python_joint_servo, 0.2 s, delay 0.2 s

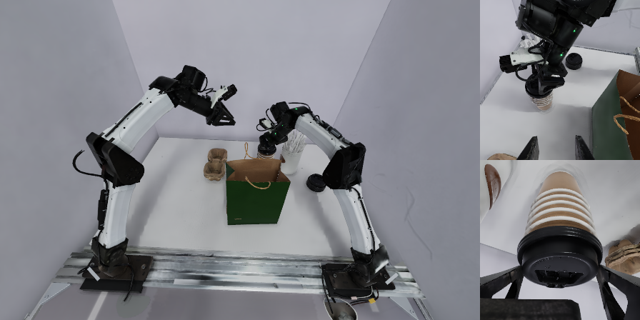R joints 28 137 142 -66 -3 -5, 502 -122 185, 40 28 -87, -57 82 0, 77. L joints -29 122 143 -62 40 28, 401 49 369, 18 -84 -52, -98 -22 1, 31. Camera -177 12 696, 74 0 -67, 3 -100 3
right.servo_j([0.485, 2.399, 2.483, -1.144, -0.050, -0.092])
right.gripper.move(0.077)
left.servo_j([-0.513, 2.134, 2.496, -1.090, 0.694, 0.497])
left.gripper.move(0.031)

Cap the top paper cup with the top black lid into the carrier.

right.servo_j([0.486, 2.384, 2.476, -1.132, -0.046, -0.093])
right.gripper.move(0.075)
left.gripper.move(0.030)
